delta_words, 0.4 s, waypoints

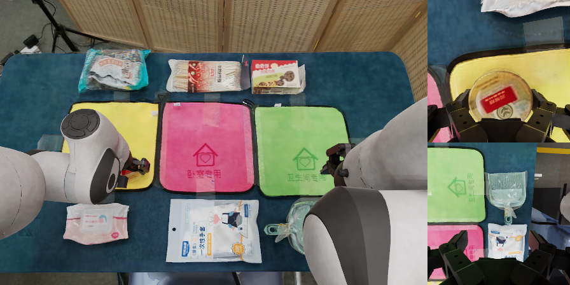R 214 512 86, 1 100 -1, 1 -1 -100, 85. L -244 803 213, -1 100 0, -100 0 9, 75. Camera 819, 1 94 35, 100 -1 0

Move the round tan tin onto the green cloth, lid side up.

L right 19 up 24 away 4 cw 2 close 40
